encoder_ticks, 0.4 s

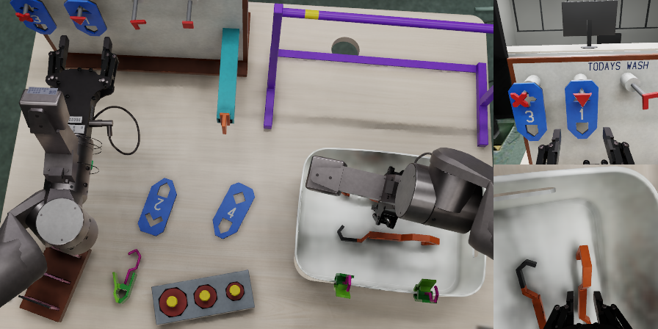R joints 48 50 -89 -101 15 54 24, 361 -188 34, 21 5 -98, 96 -21 20, 25. L joints -12 45 58 -90 -38 -28 44, 514 265 192, 100 2 0, 2 -100 1, 54. Camera 124 9 975, 28 2 -96, 7 -100 0
2589,2614,1041,898,2220,2661,2316,25,1916,2563,2704,1026,1620,1728,2548,54

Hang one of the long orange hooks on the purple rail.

2582,2605,1039,917,2219,2649,2311,22,1919,2565,2705,1024,1620,1727,2549,55
